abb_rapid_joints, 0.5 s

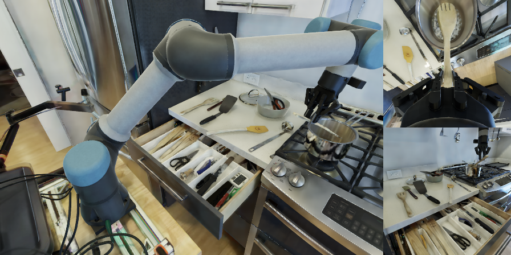R joints -217 -45 44 -74 -93 -9, 651 -342 234, -23 13 -96, -47 -88 0, 23. Camera -68 -505 632, 55 60 -58, 72 -69 -3
MoveAbsJ [-217.4,-44.7,43.9,-74.0,-92.5,-9.2], vmax, fine, tool0;
g_MoveTo 22.9;

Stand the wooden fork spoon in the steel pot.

MoveAbsJ [-216.9,-36.5,33.4,-67.1,-93.2,-8.4], vmax, fine, tool0;
g_MoveTo 0.4;
